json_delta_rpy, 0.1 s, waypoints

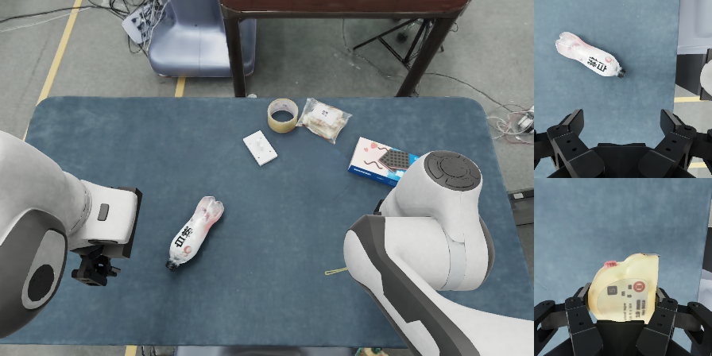R 377 -235 160, -9 -1 -100, -100 0 9, 61. L 328 256 306, 0 1 -100, -100 -1 0, 85. Camera 219 -8 868, 40 2 -92, 4 -100 -1

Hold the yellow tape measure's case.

{"right": {"position": {"x": 10.5, "y": 17.6, "z": 31.3}, "rotation": {"roll": 0.3, "pitch": 3.1, "yaw": -7.1}, "grip": 0.24}}
